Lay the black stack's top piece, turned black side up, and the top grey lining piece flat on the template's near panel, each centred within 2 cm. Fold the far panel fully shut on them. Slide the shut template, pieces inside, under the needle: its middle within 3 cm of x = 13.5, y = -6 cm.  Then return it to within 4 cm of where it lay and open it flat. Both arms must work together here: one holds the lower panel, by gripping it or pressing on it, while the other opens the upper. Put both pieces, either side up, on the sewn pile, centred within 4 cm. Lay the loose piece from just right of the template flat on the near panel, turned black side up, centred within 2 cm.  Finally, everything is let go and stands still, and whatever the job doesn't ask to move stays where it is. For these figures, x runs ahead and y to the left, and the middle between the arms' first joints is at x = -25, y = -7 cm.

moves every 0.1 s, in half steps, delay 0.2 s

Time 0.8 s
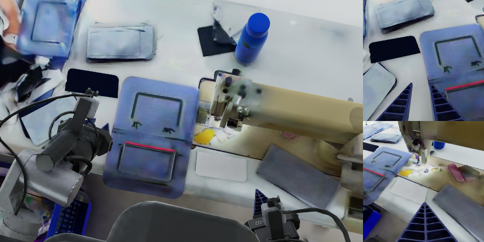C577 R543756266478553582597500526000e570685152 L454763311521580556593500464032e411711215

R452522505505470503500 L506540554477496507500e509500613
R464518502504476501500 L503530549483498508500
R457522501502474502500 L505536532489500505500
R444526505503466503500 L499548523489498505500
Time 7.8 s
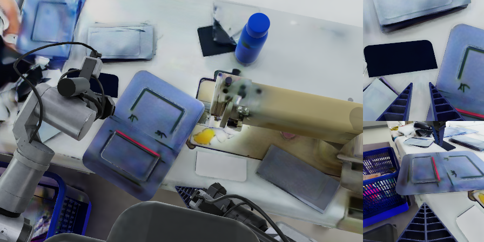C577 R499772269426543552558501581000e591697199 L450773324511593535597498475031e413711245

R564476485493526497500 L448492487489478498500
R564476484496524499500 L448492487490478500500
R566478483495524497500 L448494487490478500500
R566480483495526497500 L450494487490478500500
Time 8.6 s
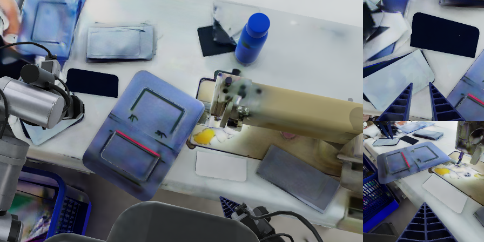C577 R525763262450550571583504556000e589685167 L431771317504598521600495506031e408709244

R564480484494524499500 L447494485490478500500
R568478485496526499500 L449494485490478500500
R564478484496526499500 L447494485490478500500e466480504
R564478482493526497500 L449494485490478500500e460474505
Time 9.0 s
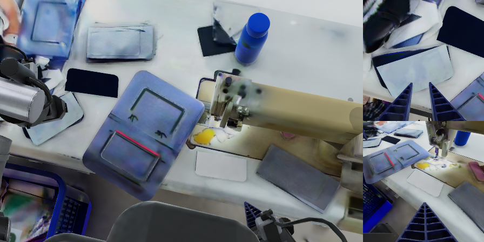C577 R539758259464553577592504540000e584677156 L421771313501599513597496522031e403707245

R566476483493526497500 L446496486490478502500
R564476484496524499500 L451496484490478500500
R564478484496524499500 L459504491492482500500
R566478483495526497500 L468512493494488501500e472478504
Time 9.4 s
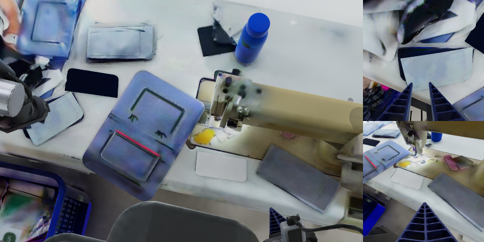C577 R553754255479557580597504522000e577671148 L411770309501600505593498537031e398703246

R564478484495526497500 L474514496496490501500e470476503
R564478484496526499500 L479520497498494502500
R564478484496526499500 L494526499
R560480484495522497500 L496524501
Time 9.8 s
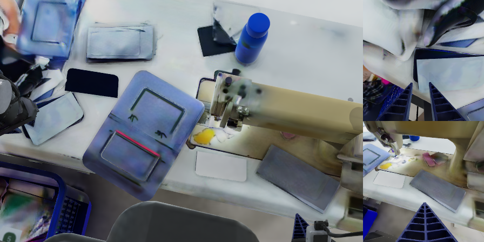C577 R566750251495560580600503504000e570666142 L405772307501600500589499545031e394700246

R537486490496514499500 L496514501e489490505
R529488491498512500500 L497504503e485486505
R531488493498512500500 L492500502
R529490491498512498500
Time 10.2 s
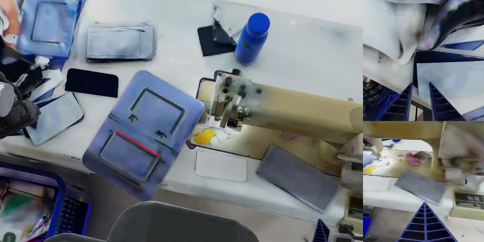C577 R577746249507562578600501490000e566663140 L405776307501600500589499546031e394700246

R523490495498510498500 L497498503
R519494494498508500500 L497498505
R516494496 L497498503e487486505
R512496497500506500500 Le485486505
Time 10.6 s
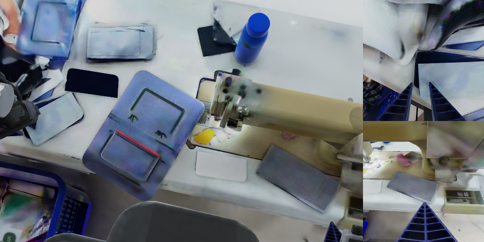C577 R582744247513564576598500483000e563663139 L405777307500600500589500546031e393699246

R512496497
R510496498500504500500
R510496498498504500500
R509496496
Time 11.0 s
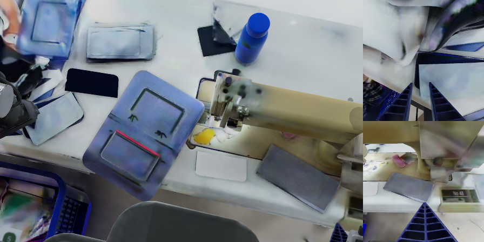C577 R585743247516564575598500479000e563662138 L404776307500600501589500546031e391697247

R506496499
Le493490506
Le493492506
hold
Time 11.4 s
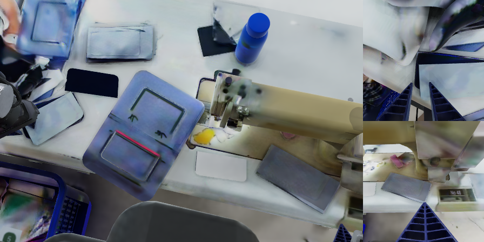C577 R586743246517565575598500478000e563662138 L404776307500600501589500546031e391697247

hold
hold
L504500499500500500468
L506500501500500500468
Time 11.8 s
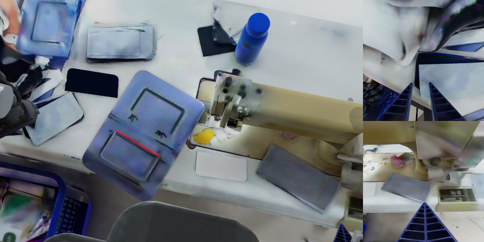C577 R586743246517565575598500478000e563662138 L404776307500600501589500546031e390696247

L504500501500500500483
L502500502500500500492
L500500500500500500492
L500500500500498500492
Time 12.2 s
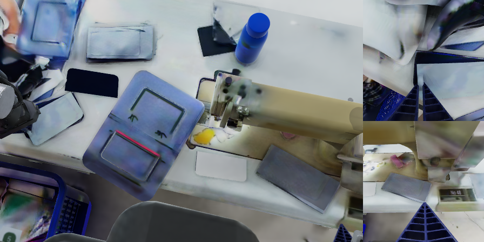C577 R586743246517565575598500478000e563662138 L405776307500600501589500546009e390696247

hold
hold
L512466508504500491492
L526434515509502484492
L532414526512508481492
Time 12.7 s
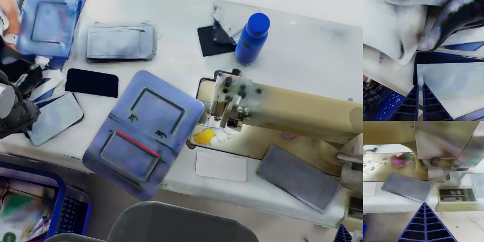C577 R586743246517565575598500478000e563662138 L406775307502600501589498546009e390696247

L543412525511512477492
L548414532513516475492e474466514
L553416535513522475492e476462522
L553428535511526477492
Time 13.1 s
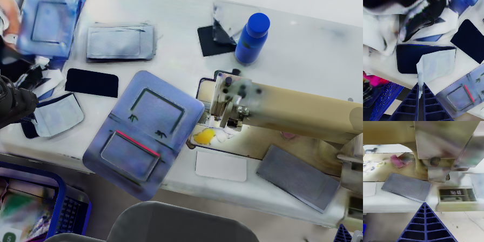C577 R586743246517565575598500478000e563662138 L414758312518598507590480540009e387693247

L555438535509528475492
L551454519505528478492
L550464505504528481492e496476526
L549482479502532483492e490478510
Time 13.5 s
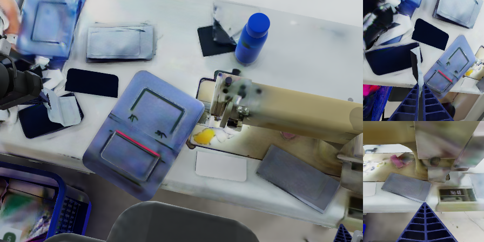C577 R586743246517565575598500478000e563662138 L426744318537592508590462519009e385688253

L543496462501534485492
L546500451499534486492
L546500449499534486492
L545500453499534486492e498492509
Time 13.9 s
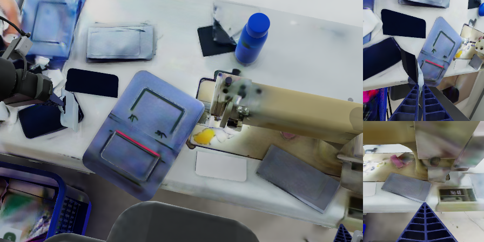C577 R586743246517565575598500478000e563662138 L436741313550587499587450497009e384685255

L542502458497534488492e498486517
L532506470499536496492
L532508476500536500492
L540512477504532507492
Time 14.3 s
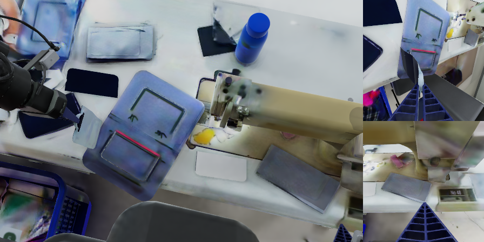C577 R586743246517565575598500478000e563662138 L445741303555582484578443475009e385685257

L545518473507528515492e513488532
L554520467511520522492e510486528
L552526466514514528492
L539516473512512516492
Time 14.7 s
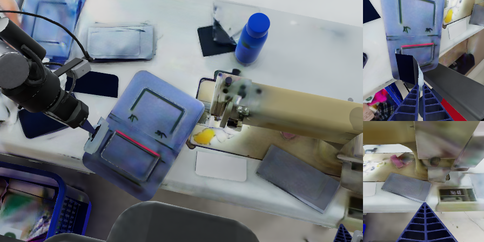C577 R586743246517565575598500478000e563662138 L454745298544587476576450457008e389685264

L537518475512506516492
L543532474516502525492e531506528
L541522472510506516492e527500529
L536526476513504520492
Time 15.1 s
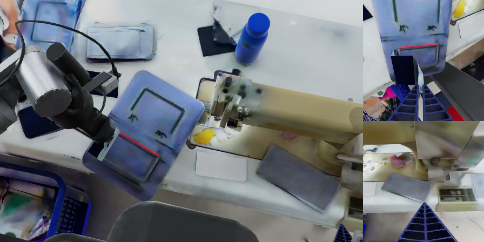C577 R586743246517565575598500478000e563662138 L462750293527595484581468450008e394686268

L542538476518500527492
L537524473510504516492
L530526479510502518492e552502531
L532538480516500527492e574504539
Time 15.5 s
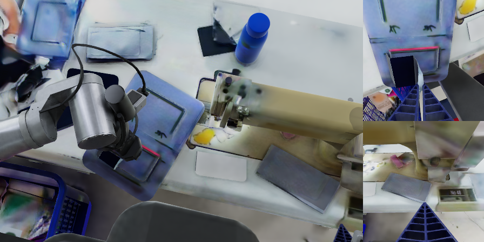C577 R586743246517565575598500478000e563662138 L470756288512599493583487446008e404690273

L528528479510504518492
L519524485509502514492
L518528490512500518492e558498522
L523526483508502517492e561490527
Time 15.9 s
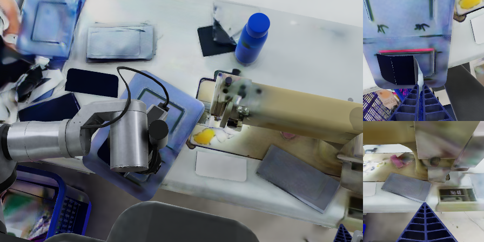C577 R586743246517565575598500478000e563662138 L476762284497600502584503446008e416691278

L513518493507502513492
L509516494504500509492
L507516496504500507492
L505514497503500505492e525480519
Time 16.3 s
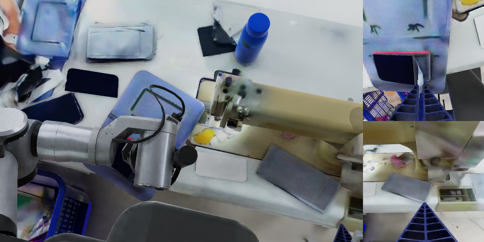C577 R586743246517565575598500478000e563662138 L480767282487599508583515446008e427691282

L505510497e522472526
L503508503505500505492
L502510500503500505492
L505510497
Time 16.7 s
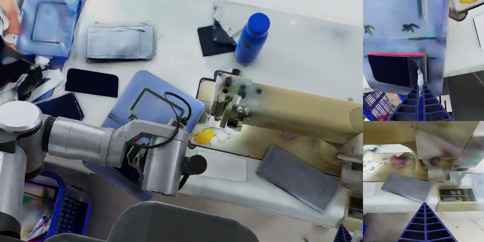C577 R586743246517565575598500478000e563662138 L481770281484598510582519446009e432689284

L504508499503500503492e520480514
L502504500e516478515
hold
hold
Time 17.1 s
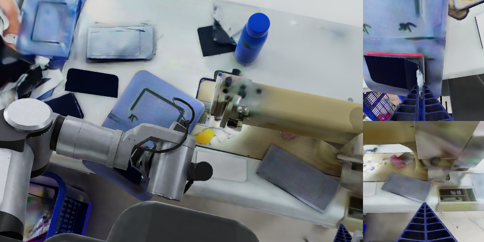C577 R586743246517565575598500478000e563662138 L482771280482598512582522447009e435688285

hold
hold
R498500500500502500500 L500494500500498500524
L500488500500500500524
L508476500501502496517
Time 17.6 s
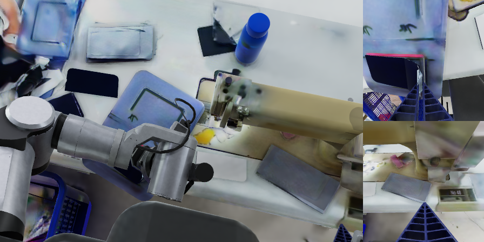C577 R587743246517565574597500478000e563662138 L482771280481597512582522447011e436687286

L516466500503504493500e503466522
L539478501509512484500e508468519
L557494506513520477500
L561502499513522475500
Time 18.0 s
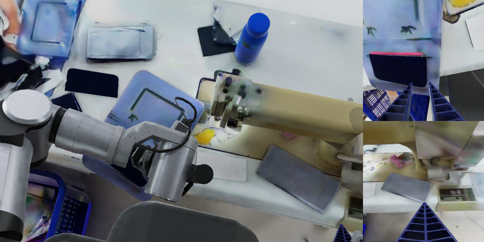C577 R586743246517565574597500477000e562662138 L485767281486598514581520445031e436684288

L564502500513522475500
L563504496511520475500
L563504496513520475500
L563504496513522475500
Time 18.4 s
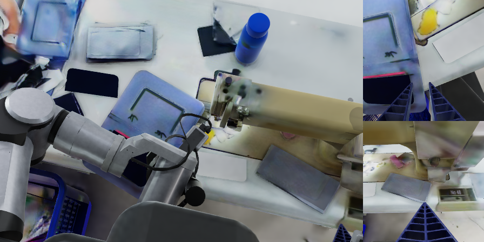C577 R586743246517565574597500477000e562662138 L498767282507597525575511435031e436683288

L562504494511522475500
L561504497513520475500
L561504497513520475500e488526482
L561506497511520475500e487528480
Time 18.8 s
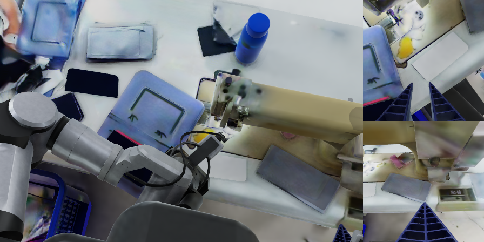C577 R586743246517565574597500477000e562662138 L512767282530590532566504425031e435685287

L561506497511520475500
L563506498511518477500
L565506498512516479500
L567508499508510488500
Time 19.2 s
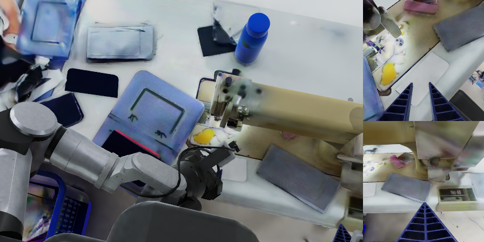C577 R586743246517565574597500477000e562662138 L526768282552579533554500416031e434690283

L567512499
L570506503e553518480
L558506503e544518478
L545510500
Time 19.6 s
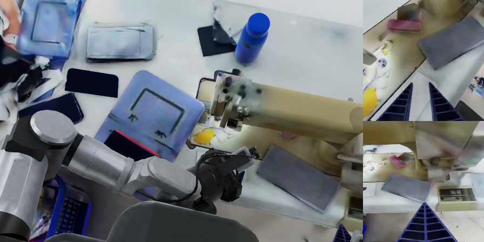C577 R586743246517565574597500477000e562662138 L540769282559574533549500413031e442693280

L537510502
L530506504
L523504503
L516502500
